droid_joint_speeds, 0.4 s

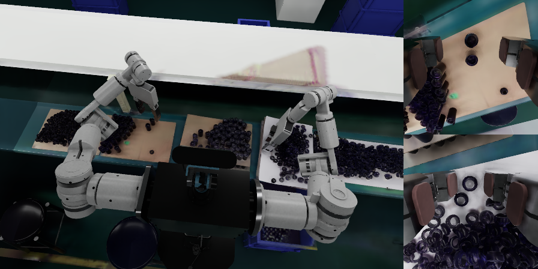R joints 151 -72 63 80 -129 123 -39, 459 -342 92, 1 14 -99, 94 -34 -4, 53. L joints -146 -73 139 -86 -52 113 -26, 572 359 108, 1 0 -100, -43 -90 0, 101. Camera -184 -2 1309, 48 3 -88, 10 -99 2

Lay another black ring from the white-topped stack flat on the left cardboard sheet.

[-0.02, 0.00, 0.00, 0.00, -0.01, -0.01, -0.01, 0.78, 0.12, 0.00, 0.04, 0.01, 0.09, -0.12, 0.01, 0.41]
